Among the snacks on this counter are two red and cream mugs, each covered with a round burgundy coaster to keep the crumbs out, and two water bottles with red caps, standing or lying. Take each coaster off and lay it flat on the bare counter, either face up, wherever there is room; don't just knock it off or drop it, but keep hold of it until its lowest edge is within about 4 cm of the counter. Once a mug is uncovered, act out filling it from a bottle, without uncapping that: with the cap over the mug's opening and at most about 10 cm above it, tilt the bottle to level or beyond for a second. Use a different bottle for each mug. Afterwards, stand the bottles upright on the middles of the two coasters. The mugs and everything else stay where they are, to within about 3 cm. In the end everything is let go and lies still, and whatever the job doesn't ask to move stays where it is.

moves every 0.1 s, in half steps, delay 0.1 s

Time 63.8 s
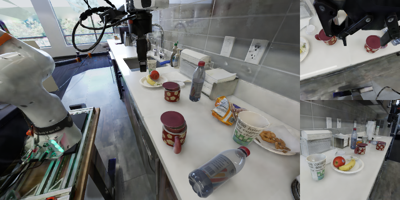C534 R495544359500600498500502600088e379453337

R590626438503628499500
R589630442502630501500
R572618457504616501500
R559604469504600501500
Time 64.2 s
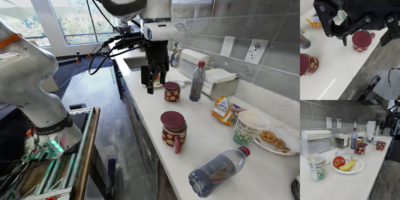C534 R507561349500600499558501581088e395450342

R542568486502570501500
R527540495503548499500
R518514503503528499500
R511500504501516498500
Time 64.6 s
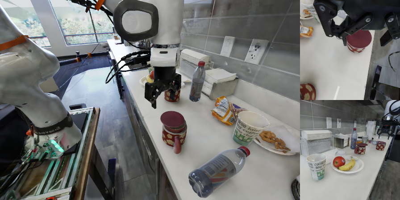C534 R512574346499600499582501557088e407450342

R507494503501510498500
R506494500501508498500
R504494500
R504494500
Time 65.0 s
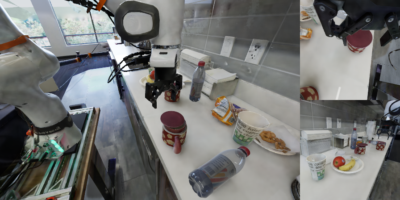C534 R512574346500600500585501553088e408451343

R504496500
R502496501
hold
hold
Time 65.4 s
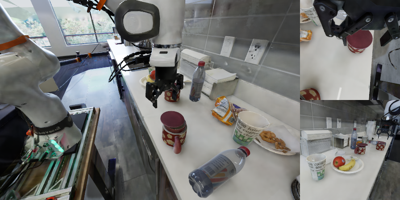C534 R513573346500600500586500552088e408451343

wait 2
R498504499
R498510499
R500528500
R500548500
R498566499
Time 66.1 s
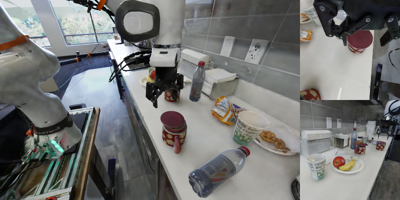C534 R514574346501600500586500551088e409451343

R496578499
R497576497
R500568496
R502552488
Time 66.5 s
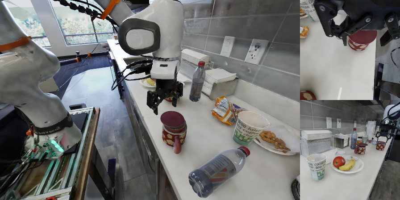C534 R514583346500600500586499551088e414451343

R507538481
R507526475
R510516474
R511510476
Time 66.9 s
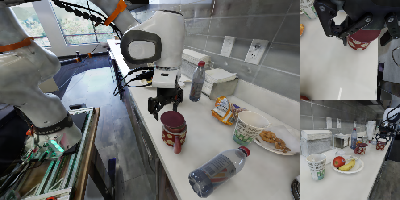C534 R515588345500600501587499550088e418452342

R513508477497494501500
R512508481497492501500
R509508482497492501500
R506508485497492501500
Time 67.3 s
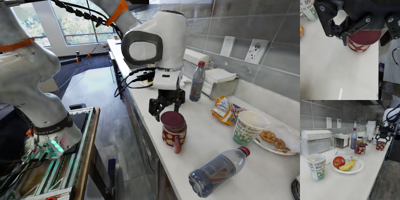C534 R516588343501600501587499549088e419453342

R504508484497492501500
R503508486497492501500
R503508486497492501500
R502508488497492501500
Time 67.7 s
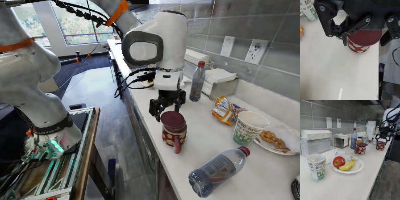C534 R516588342501600501587499549088e420453342

R503506493
hold
hold
R500498504
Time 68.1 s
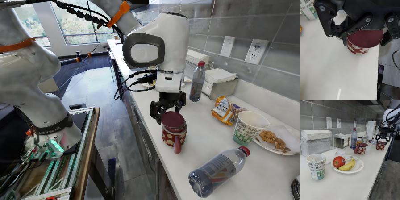C534 R516589341500600500585500552088e421453341

R499498504
R499498504
hold
hold
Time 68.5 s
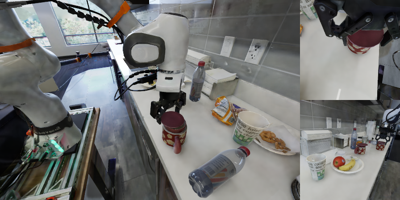C534 R516589341500600500585500552088e421453341

hold
hold
R498498499500502500460
R498498499500502500460
R497498501500502500460
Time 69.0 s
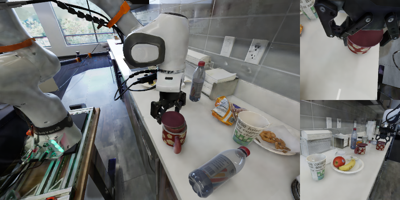C534 R516589341500600500585500552086e421453341

R497498501500502500460
R497498501500502500460
hold
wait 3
R497492501
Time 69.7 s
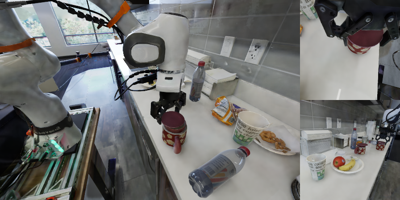C534 R516589341500600500585500552086e421453341

R497484501
R497466501
R497450501
R495450502
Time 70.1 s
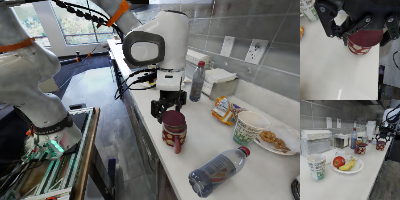C534 R517587341501600500586499552086e420453342

R495454502
R493470502
R493484502
R495494502
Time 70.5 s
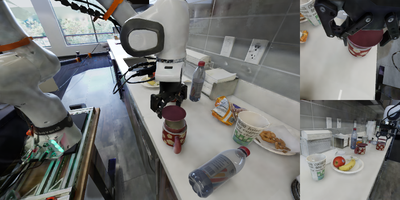C534 R517581341502600499586499552086e416452342

R495498502
R495500502
hold
hold
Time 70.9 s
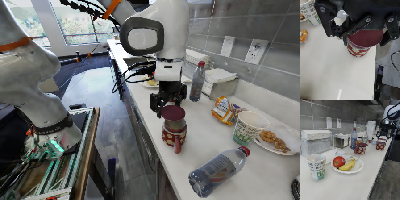C534 R516581341501600499586500552086e415452342

hold
hold
hold
hold
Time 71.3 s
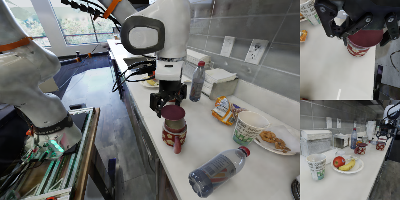C534 R516581341500600499586500552086e415452342

hold
R501494503
R501484503502502501490
R518458526502510501490
R533434547500516500490
R559458587500524500490
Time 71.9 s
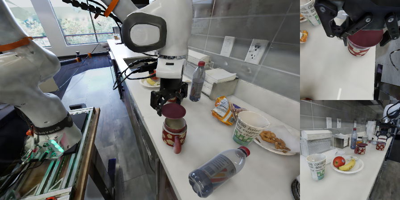C534 R517578343499600500587501549086e416452342

R577494617499528497490
R580558622500530500490
R581616614499532502490
R575656584499530502490
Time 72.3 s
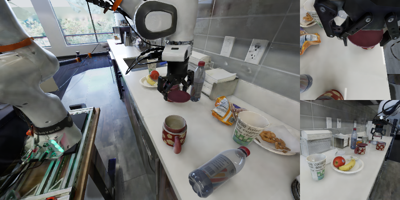C534 R525575359501600501593499537086e421453344

R570674559497530501490
R556658534498522499490
R544632519496516499490
R534594506497510497490
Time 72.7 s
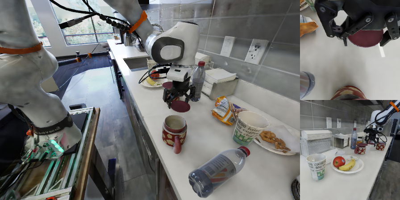C534 R531594369498600501597501524086e438460347

R528566500498506495490
R522540498498502495490
R517524496498500495490
R515514495498498495490
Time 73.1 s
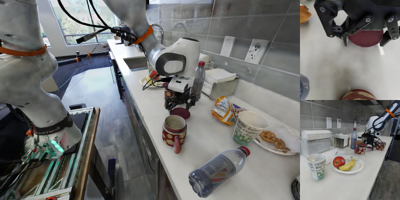C534 R534607370497600501598502519086e447466348

R512510496496498494490
R512510496496498494490
R510512495498498495490
R510512495
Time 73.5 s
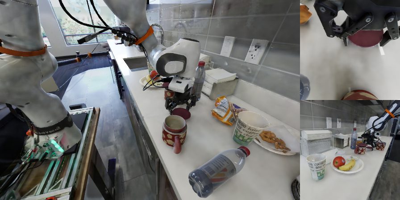C534 R535607370498600501598502519086e448466348

R508512497
R503508497
R501504498
hold
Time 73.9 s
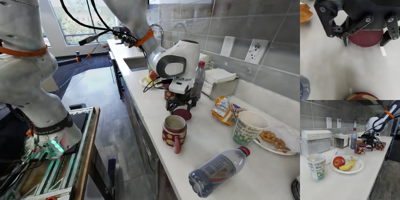C534 R536608370500600500598500520086e448467348

hold
hold
R498500499500500500514
hold
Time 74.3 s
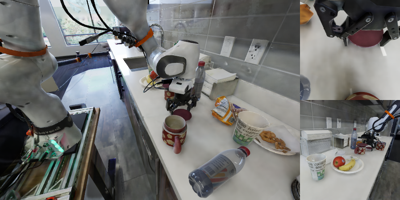C534 R536608370500600500598500520086e448467348

hold
hold
hold
hold
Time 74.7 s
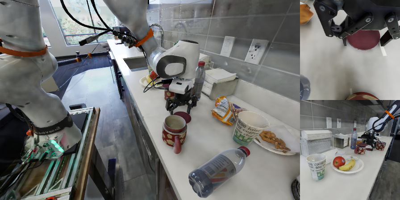C534 R536608370500600500598500520089e448467348

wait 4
R499496502
R498492506
R496468509500494500500
R496442516500486500500
R487398527500454500500
R478358535499422502500
R461338552499396504500
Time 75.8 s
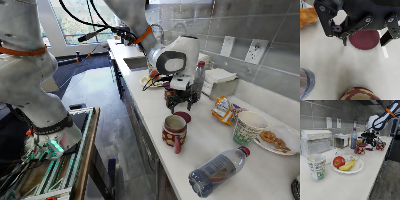C534 R536603372501600500595499530089e445465348

R448332564499382504500
R431352585499376504500
R419374602500372504500
R408406617502374505500
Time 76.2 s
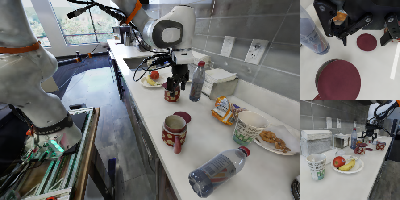C534 R532581383502600499564500576089e432458349

R399432624502374505500
R407466610502390507500
R418492591502404507500
R443506553502434507500
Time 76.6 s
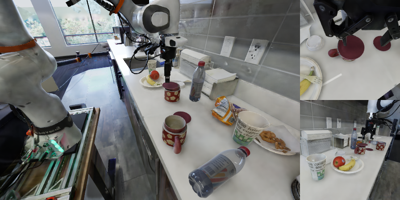C534 R521572401502600499511501599089e424455351

R465512525502456505500
R480506507503474503500
R490500505505484504500
R493496506506488502500
